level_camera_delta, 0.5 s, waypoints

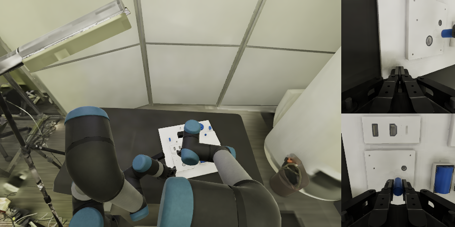R 110 884 441, 0 100 -2, 97 1 22, 15. L 28 933 350, 52 84 13, 82 -54 19, 1. Camera 959, 1 75 66, 100 -2 0

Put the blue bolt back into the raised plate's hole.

R608497620467500511485 L500500500500500500499
